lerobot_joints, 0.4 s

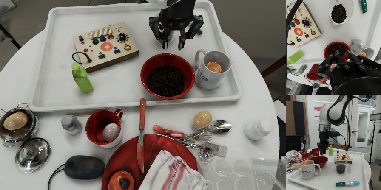R joints -8 40 12 -112 -13 155 13, 628 53 128, 8 5 -100, 3 100 5, 36. Camera 994 -33 546, -45 0 -89, 1 100 0
{"j1.pos": -8.1, "j2.pos": 39.8, "j3.pos": 11.5, "j4.pos": -111.8, "j5.pos": -13.5, "j6.pos": 155.4, "j7.pos": 13.3, "grip.pos": 41}

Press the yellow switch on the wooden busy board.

{"j1.pos": -21.0, "j2.pos": 33.8, "j3.pos": 14.8, "j4.pos": -128.4, "j5.pos": -18.5, "j6.pos": 171.6, "j7.pos": -3.7, "grip.pos": 0}
